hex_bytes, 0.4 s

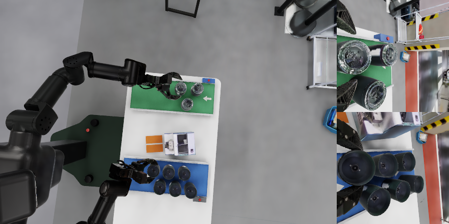R -77 1166 -246, 69 71 -17, -24 0 -97, 69. L 81 1182 231, 82 57 -7, -8 -1 -100, 94. Camera 1283, -1 100 8, 100 1 0

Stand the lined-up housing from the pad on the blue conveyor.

78082B8938058007FC0008007FD8118088018047CA
